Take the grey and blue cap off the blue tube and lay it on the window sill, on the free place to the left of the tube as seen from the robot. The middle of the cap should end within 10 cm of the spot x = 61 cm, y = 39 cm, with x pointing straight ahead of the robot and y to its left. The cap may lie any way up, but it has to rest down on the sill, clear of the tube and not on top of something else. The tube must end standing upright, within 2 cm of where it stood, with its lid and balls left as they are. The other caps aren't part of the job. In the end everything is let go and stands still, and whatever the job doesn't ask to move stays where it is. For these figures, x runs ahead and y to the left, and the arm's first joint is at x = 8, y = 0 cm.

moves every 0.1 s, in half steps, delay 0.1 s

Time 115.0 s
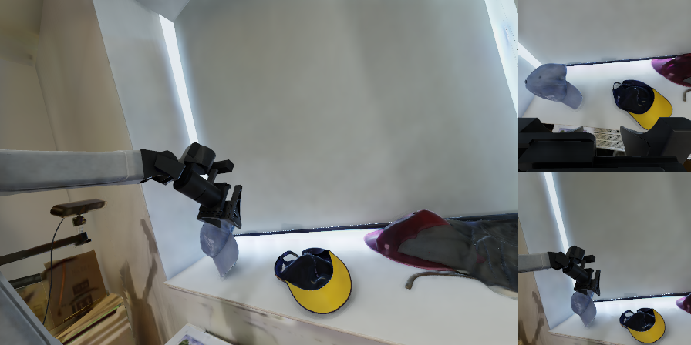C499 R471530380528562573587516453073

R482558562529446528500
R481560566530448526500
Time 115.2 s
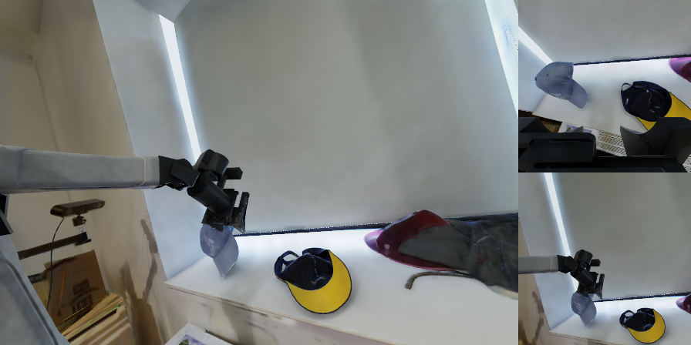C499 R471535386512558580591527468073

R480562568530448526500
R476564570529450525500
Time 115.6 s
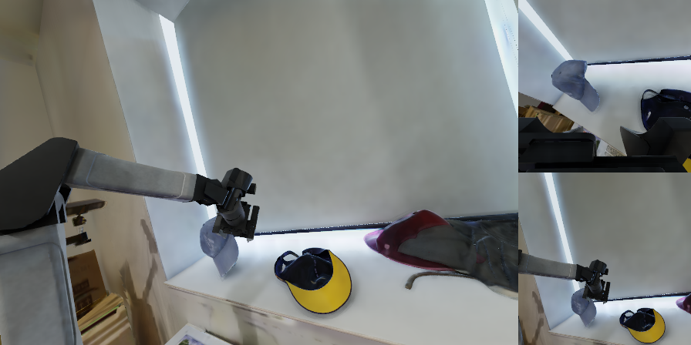C499 R470546396486548587590542492073

R480538558525466514500
R482532562526468512500
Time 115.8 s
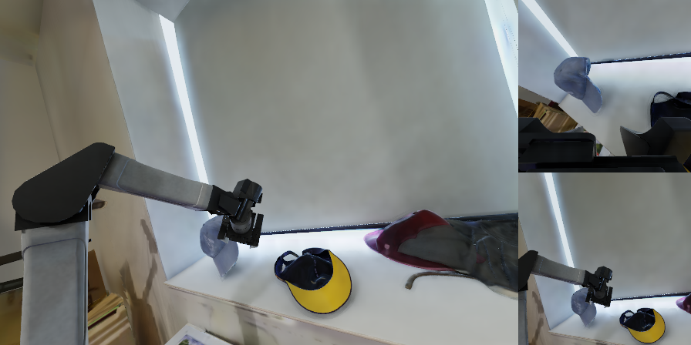C499 R469550399479544587589546498073

R480536568525466514500
R483526548517476511500
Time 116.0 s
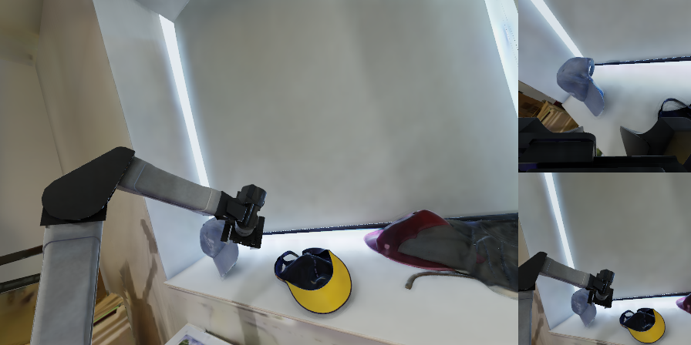C499 R468553405470537588587548509073

R483522538514480511500
R484514533514482508500
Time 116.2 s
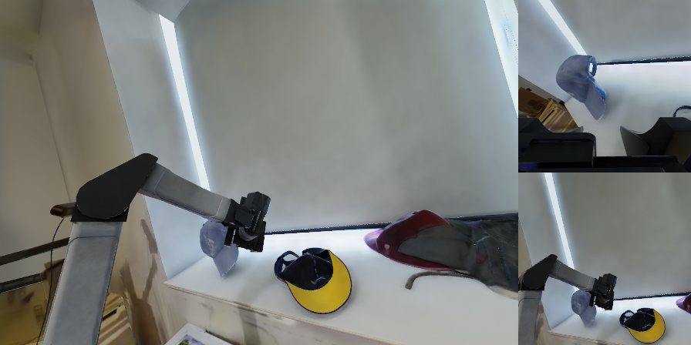C499 R467556408465534587585550514073

R489518537514482508500
R485524532510484510500
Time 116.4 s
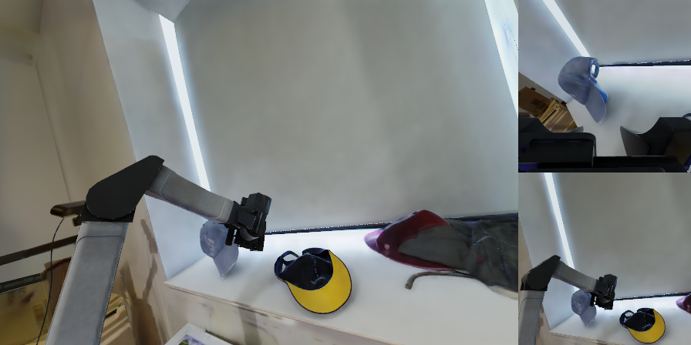C499 R467556410463532587585550518073

R484524523507486511500
R487520517505488509500
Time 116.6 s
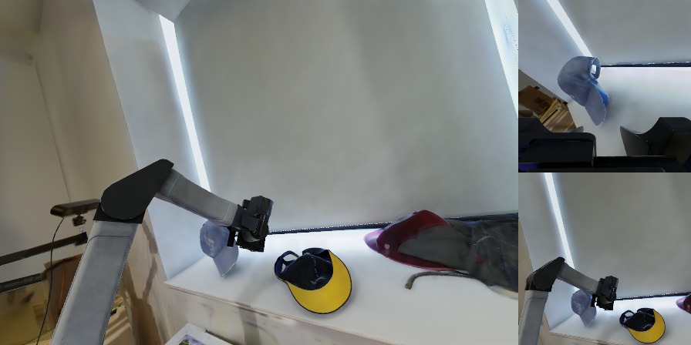C499 R466558413459529587583551522073

R489516517505490509500
R489516517505490509500
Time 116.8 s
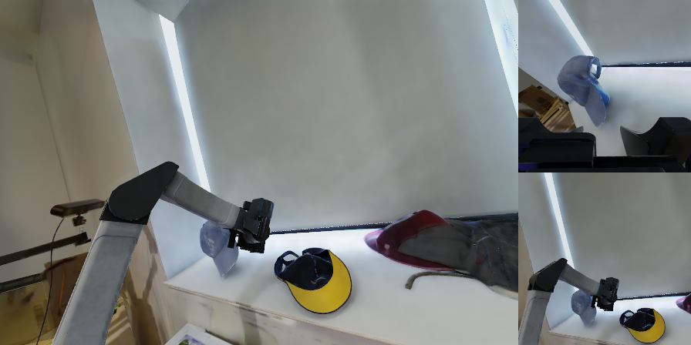C499 R466559414457527586582551525073

R488520516503490510500
R486522515503490510500
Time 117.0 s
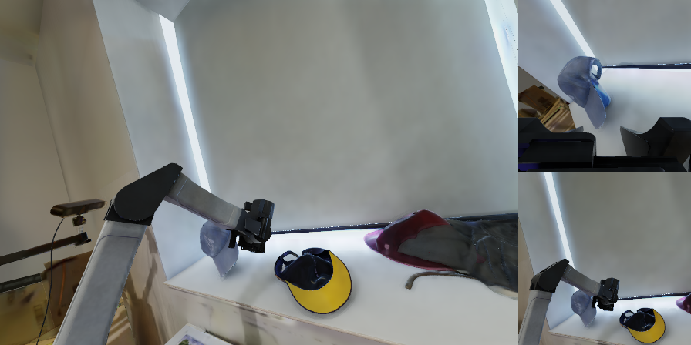C499 R466559415456525586581552527073

R488518509501492508500
R489514504499494507500
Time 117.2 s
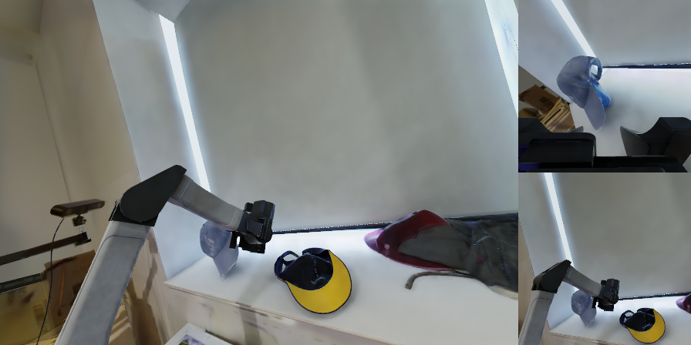C499 R466560416455525586581552528073

R492512501501496506500
R492510501501496506500
